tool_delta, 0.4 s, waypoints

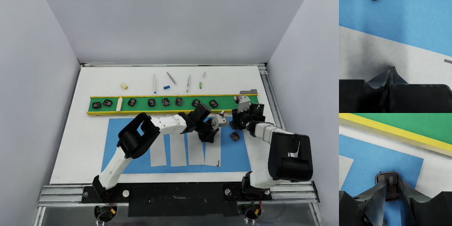R 332 931 507, -18 71 68, 96 -1 27, 15. L 205 940 409, 76 64 -10, 9 -26 -96, 0. Camera 962, -1 86 52, 100 1 0

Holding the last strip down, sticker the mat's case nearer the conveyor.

R519498477502499500501 L493502502499497499500
